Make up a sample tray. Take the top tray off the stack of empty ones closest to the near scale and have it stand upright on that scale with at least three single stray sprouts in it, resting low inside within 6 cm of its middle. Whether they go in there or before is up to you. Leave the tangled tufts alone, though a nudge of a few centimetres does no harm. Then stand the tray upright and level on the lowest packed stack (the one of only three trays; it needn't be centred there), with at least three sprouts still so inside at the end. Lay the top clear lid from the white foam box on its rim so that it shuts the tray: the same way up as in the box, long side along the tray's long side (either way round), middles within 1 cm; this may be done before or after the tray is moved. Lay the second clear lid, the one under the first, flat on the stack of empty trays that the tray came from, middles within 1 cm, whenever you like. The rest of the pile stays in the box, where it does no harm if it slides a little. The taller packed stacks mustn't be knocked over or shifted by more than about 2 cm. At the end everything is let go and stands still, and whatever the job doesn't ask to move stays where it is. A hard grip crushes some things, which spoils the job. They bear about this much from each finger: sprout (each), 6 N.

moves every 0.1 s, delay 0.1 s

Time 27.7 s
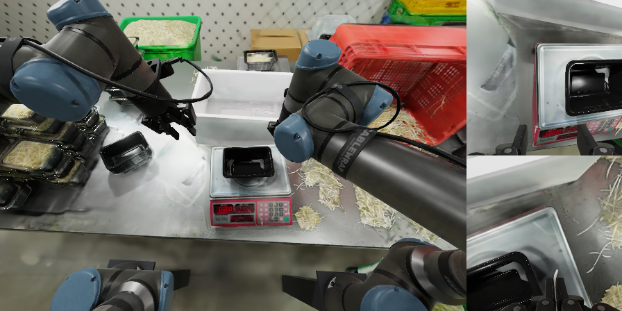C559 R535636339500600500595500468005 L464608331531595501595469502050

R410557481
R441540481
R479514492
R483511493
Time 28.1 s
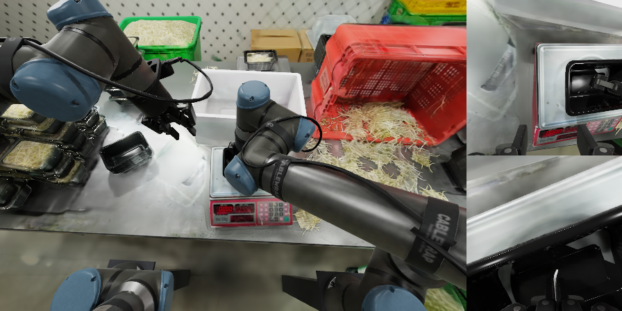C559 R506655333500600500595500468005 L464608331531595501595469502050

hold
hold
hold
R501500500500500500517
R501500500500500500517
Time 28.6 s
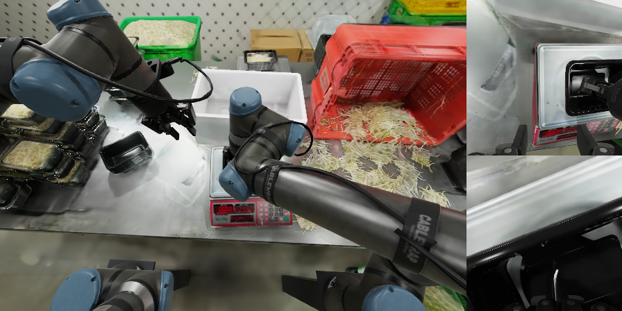C559 R503657332500600500595500468005 L464608331531595501595469502050

R500500500500500500517
R500500500500500500505
R500500500
hold
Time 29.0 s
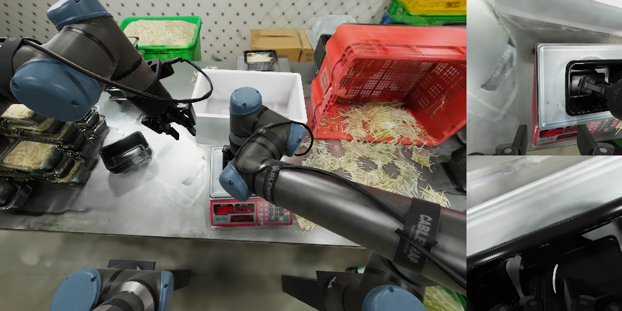C559 R504657332500600500595500468022 L464608331531595501595469502050

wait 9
R508488500499499505500
R525463500498498516500
R541439497499496526500
R539442495501496525500
R521468496502497514500
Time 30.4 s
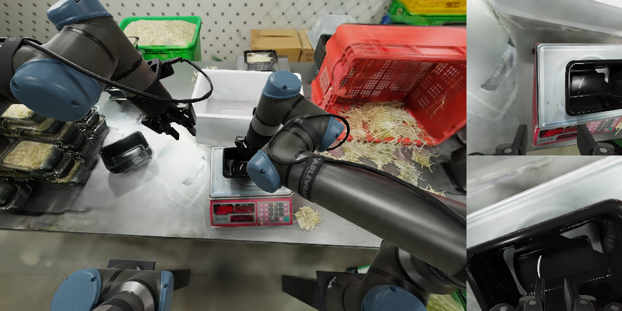C559 R515640331476597499593523472022 L464608331531595501595469502050

R506492499501499504500
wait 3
R505502501
R518506506500503499500
R539511513500506498500
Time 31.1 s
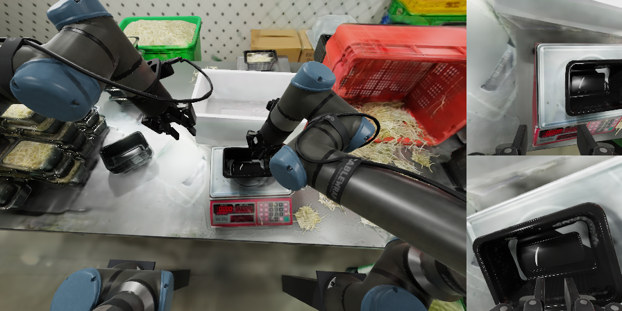C559 R518638331472596499592526472022 L464608331531595501595469502050

R561517518501510497500
R581521519501512497500
R598526516501515496500
R611529509501517495500
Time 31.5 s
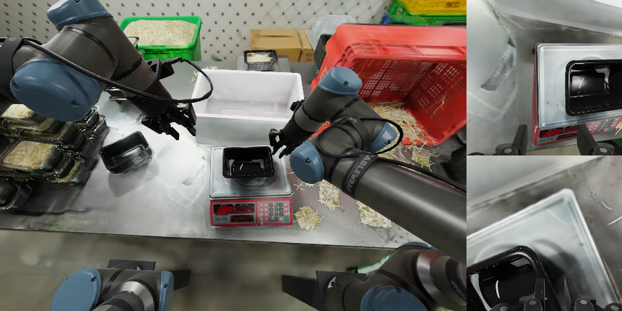C559 R540645337476597503589523461022 L464608331531595501595469502050

R621532498500519494500
R628534484500520494500
R629534469499520494500
R626535453498521494500
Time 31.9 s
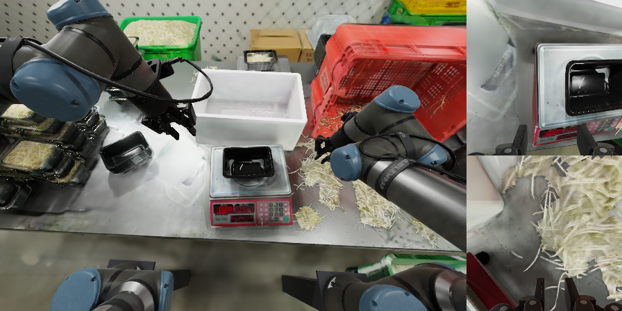C559 R584656335484598508579517441022 L464608331531595501595469502050

R618534440497521494500
R607534428497521495500
R594532420497520495500
R579530415496519496500
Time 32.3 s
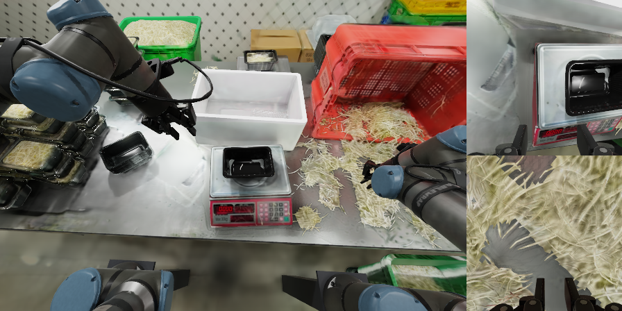C559 R625669313493600507562510422022 L464608331531595501595469502050

R563526415495518496500
R548523420496516497500
R534520428497514498500
R524516440497511499500
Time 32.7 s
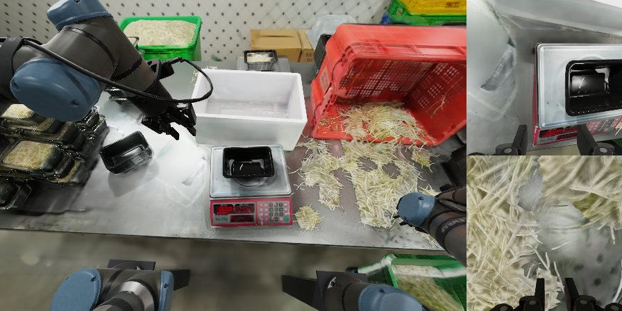C559 R647678283499600503544503410022 L464608331531595501595469502050

R515511455498508499500
R508507472498505499500
R503503488
R501501497
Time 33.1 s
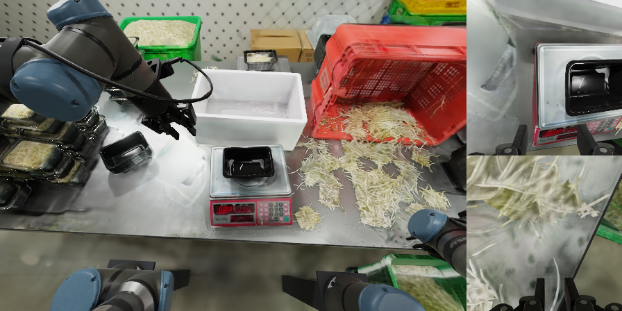C559 R653682268500600500535500406022 L464608331531595501595469502050

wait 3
R499501500500501500500
R498502500500502500500
R497504500500503500500
R498504500500503500500
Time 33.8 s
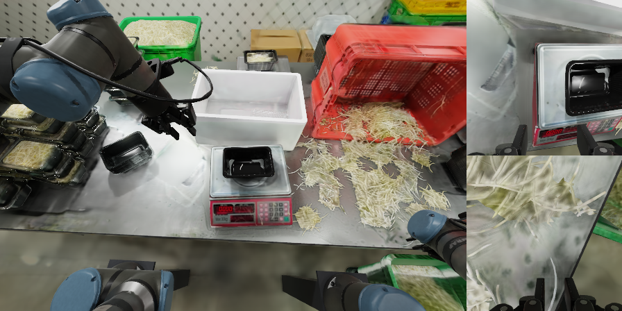C559 R652683268500600500533500406022 L464608331531595501595469502050

R498504500500503500500
R498503500
R498503500500502500500
R498502500
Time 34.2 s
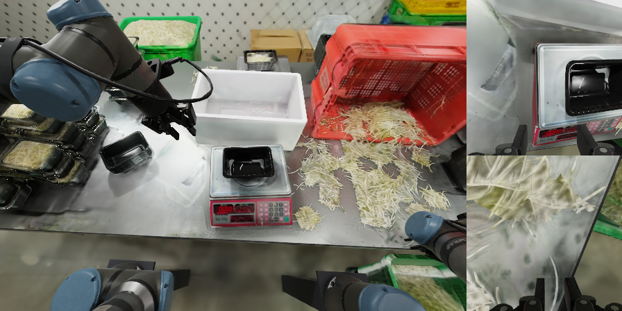C559 R652684268500600500530500405022 L464608331531595501595469502050

R498502500500502501500
R498503500500502501500
R498502500
R499502500
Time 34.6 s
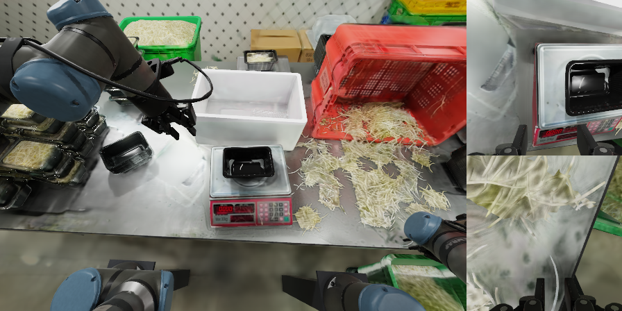C559 R651685267500600500528500404022 L464608331531595501595469502050

R499502500
R499503500500501500500
R499503500
R499503500
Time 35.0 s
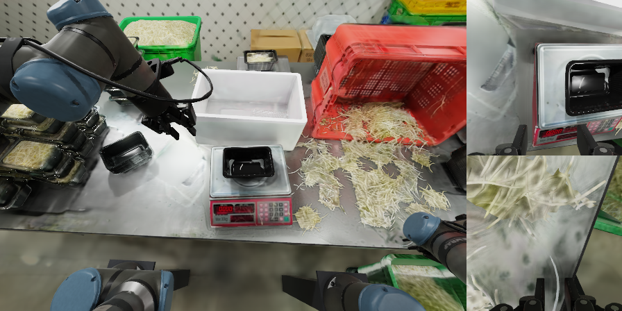C559 R651686267500600500527500404022 L464608331531595501595469502050

R499502500
hold
hold
hold
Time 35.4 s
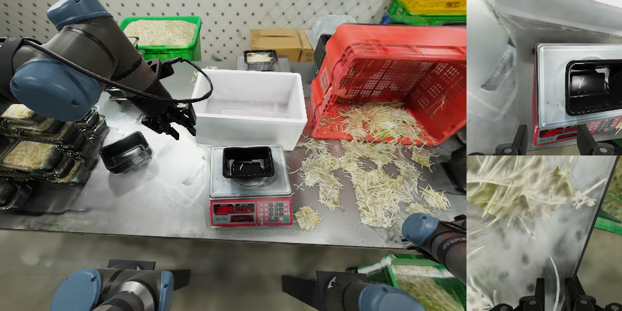C559 R651686267500600500527500404022 L464608331531595501595469502050

R500500500500500500484
R500500500500500500484
R500500500500500500484
hold
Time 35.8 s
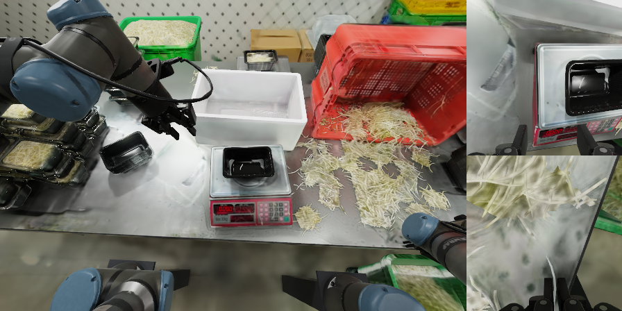C559 R651686267500600500527500404007 L464608331531595501595469502050

hold
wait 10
R500491501
R500475501
R500467500
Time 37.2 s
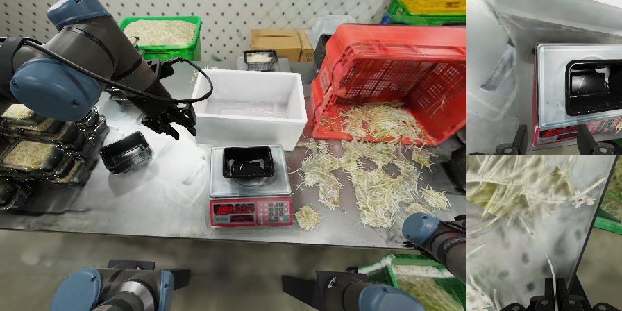C559 R651685267500600499527500404006 L464608331531595501595469502050

R501477500
R500492500
hold
hold
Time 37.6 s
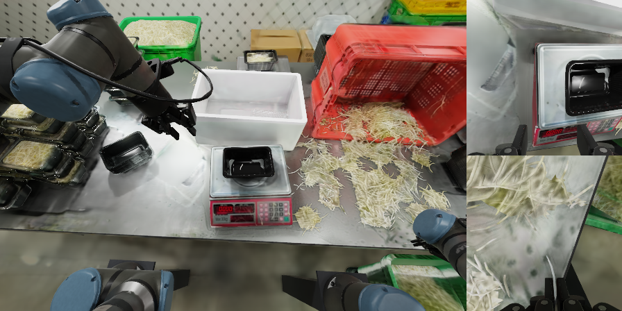C559 R651678268500600500527500404006 L464608331531595501595469502050

hold
R500498503
R498495514
R494489531
R488483548
R480477563
R470472574
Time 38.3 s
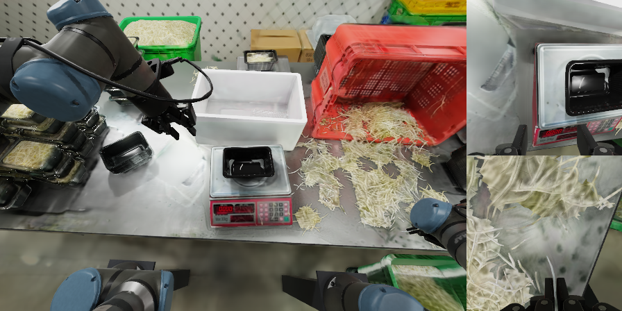C559 R648673279500600500527500404006 L464608331531595501595469502050

R457468582
R442464586
R426462586
R411459582
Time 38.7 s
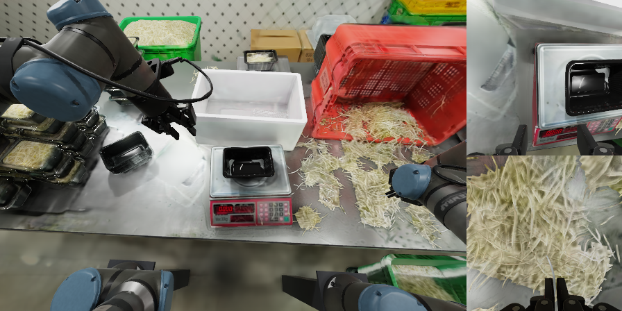C559 R628659313500600500527500404006 L464608331531595501595469502050

R398458573500500499500
R386457562
R379457548
R376458533
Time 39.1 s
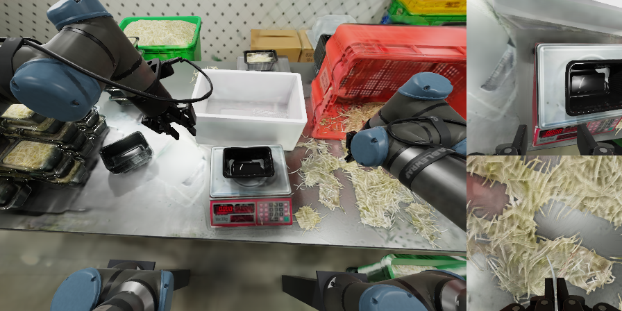C559 R589644336501600500527500404006 L464608331531595501595469502050

R378460519
R383463506
R395467495
R408471488
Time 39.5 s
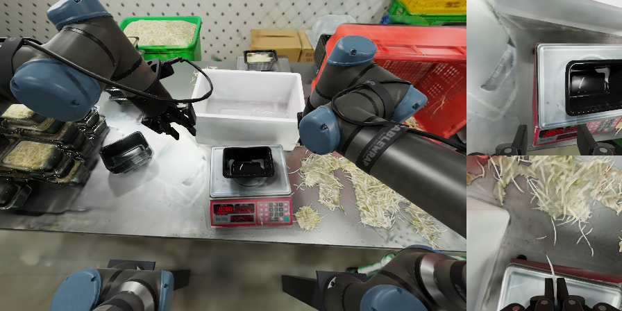C559 R551632341501600500527500404006 L464608331531595501595469502050

R425477485
R444482486
R466490490
R486496496
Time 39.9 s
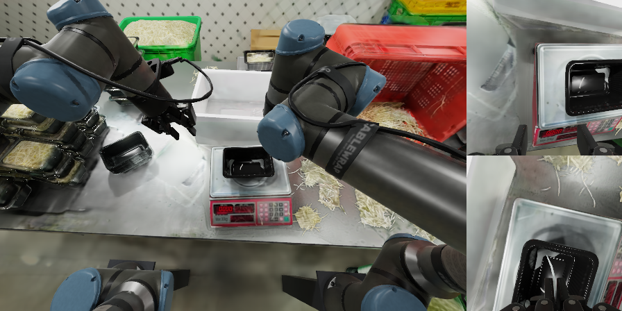C559 R526623336501600500527500404006 L464608331531595501595469502050

R496500500
R500500501
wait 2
R496510501
R487536501
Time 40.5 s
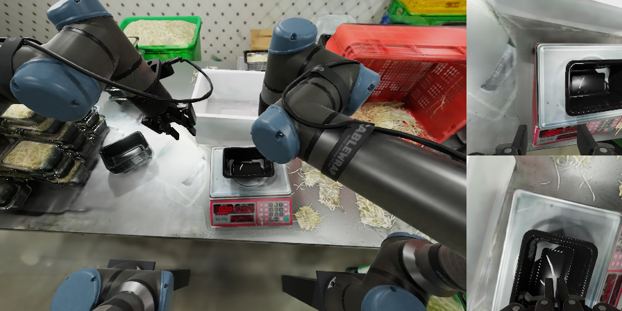C559 R523623335501600500527500404006 L464608331531595501595469502050

R477568498
R474588493
R479585489
R488560490
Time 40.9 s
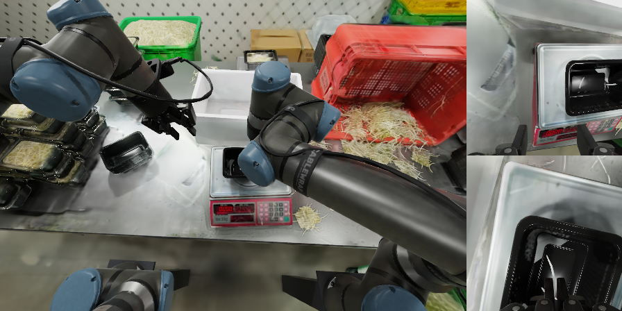C559 R515650334501600500527500404006 L464608331531595501595469502050

R495529494
R499508498
hold
hold
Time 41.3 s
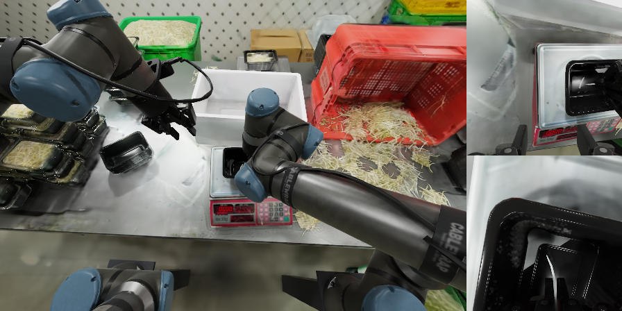C559 R514657332501600500527499404006 L464608331531595501595469502050

hold
R500500500500500501516
R500500500500500501516
R500500500500500501515
hold
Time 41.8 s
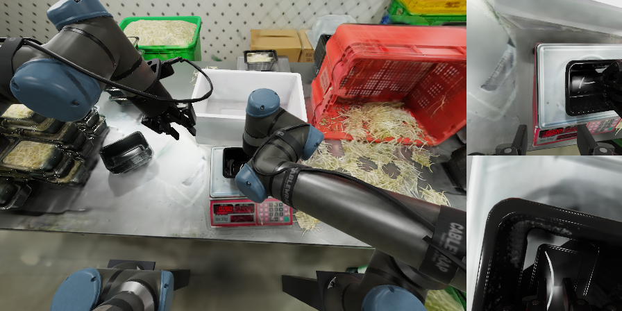C559 R514657332500600500527500404020 L464608331531595501595469502050

hold
hold
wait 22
R507491504
R526466514
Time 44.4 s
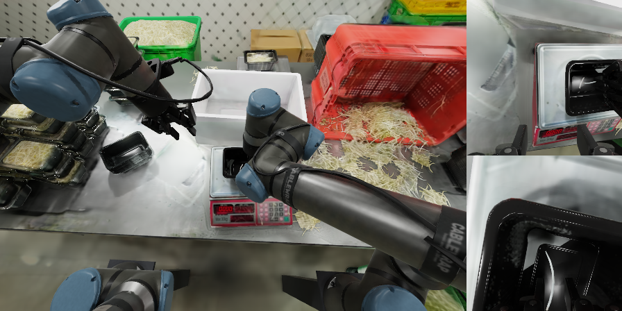C559 R514657332500600500527500404022 L464608331531595501595469502050

R554434523
R578409524
R589403515
R583413503500501500500
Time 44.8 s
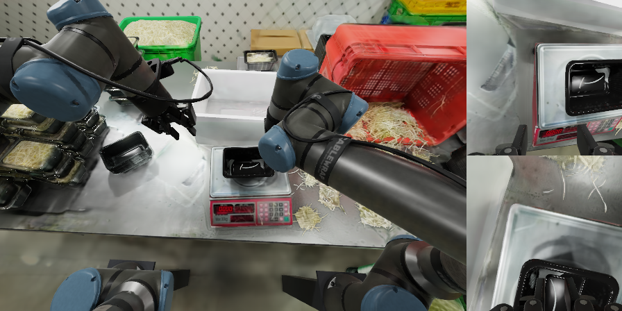C559 R534634339500600500527500404022 L464608331531595501595469502050

R559439497
R529471496
R507493499
hold
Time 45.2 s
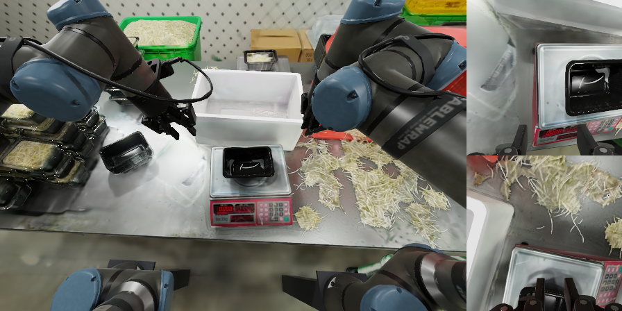C559 R553614339500600500526500403022 L464608331531595501595469502050

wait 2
R504502502
R516508508
R535518516
R555529522
R575537523
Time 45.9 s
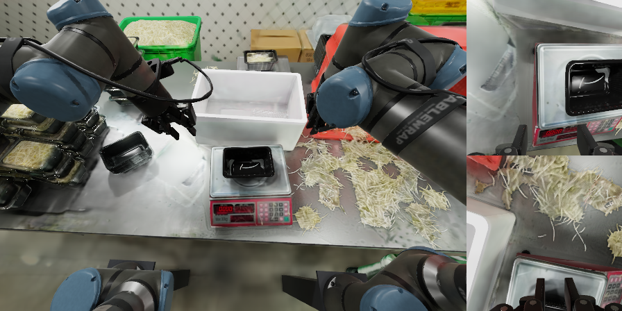C559 R561617342500600500526500403022 L464608331531595501595469502050

R592543521
R608549514
R620554503
R628557488
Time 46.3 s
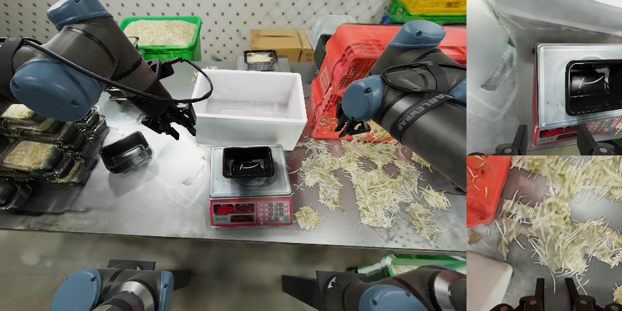C559 R600635349500600500526500403022 L464608331531595501595469502050

R632558473
R629558457
R623557442
R611554430
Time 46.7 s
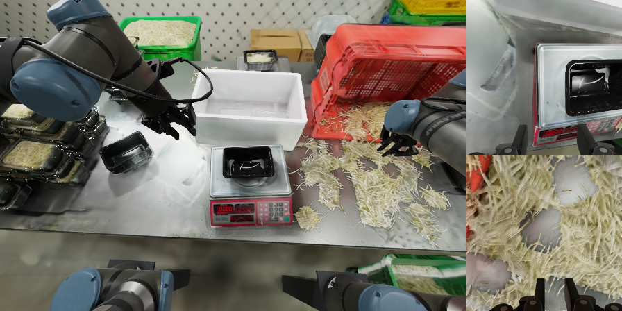C559 R641653339500600500526500403022 L464608331531595501595469502050

R597550424
R581545422
R565539425
R548532434
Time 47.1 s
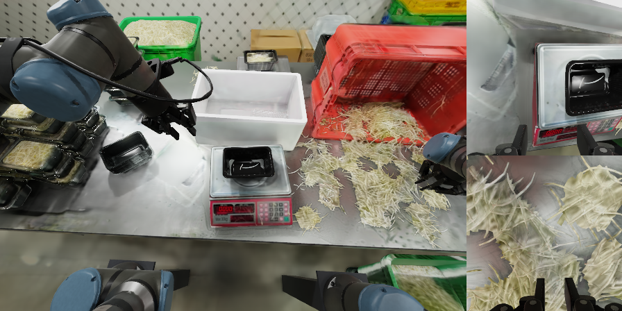C559 R675671312500600500526500403022 L464608331531595501595469502050

R534524448
R520515467
R508507485
R502503496
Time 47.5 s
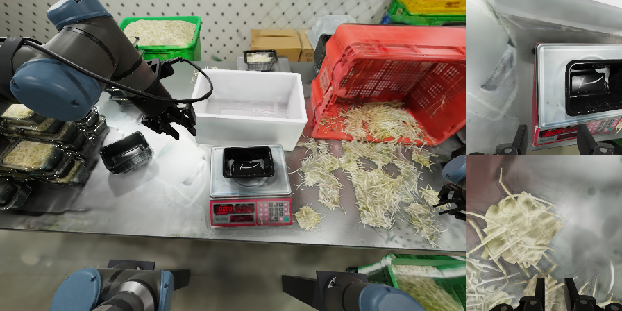C559 R687678295500600500526500403022 L464608331531595501595469502050

R500501500
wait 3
R505504484
R513512453
R516515439
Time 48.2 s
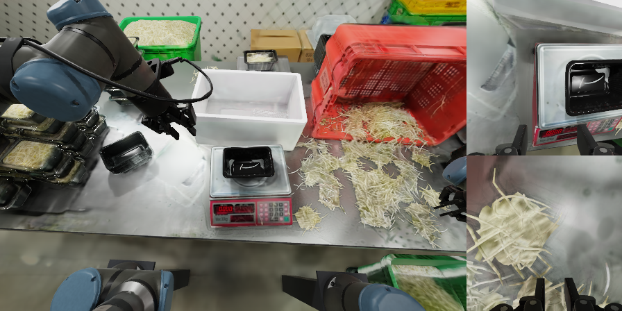C559 R689680289500600500526500403022 L464608331531595501595469502050

R510509460
R503501488
hold
hold
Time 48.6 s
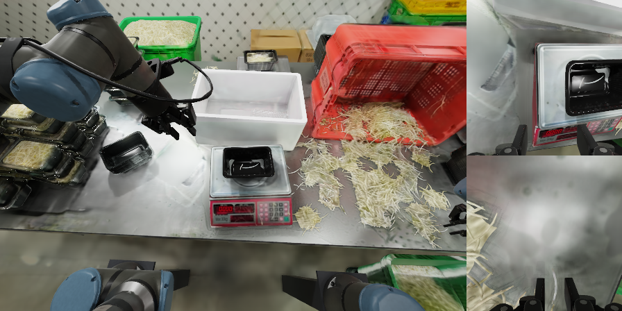C559 R691683279500600500526500403022 L464608331531595501595469502050

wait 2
R499501500
R499503500500499500500
R499504500
R499504499500498500500
R499504499
R499504500
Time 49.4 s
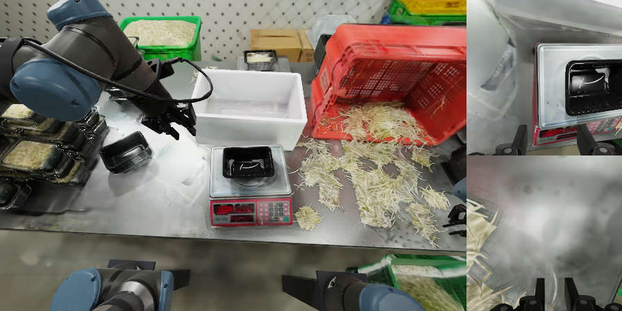C559 R691683279500600500527500404022 L464608331531595501595469502050

R500504500500499500500
R499504500
R499504499500498500500
R499504499
